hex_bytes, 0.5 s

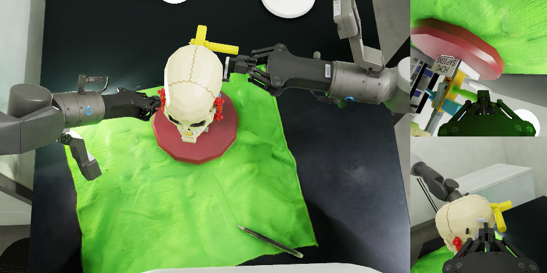R 55 666 332, -99 1 16, 16 28 95, 6. L -89 829 335, 68 65 35, -68 38 62, 0. Camera 891, 0 95 31, 100 0 0

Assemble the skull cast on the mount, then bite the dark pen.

80F7B37FE8087F64E6FFF87B84277B81283387CB94
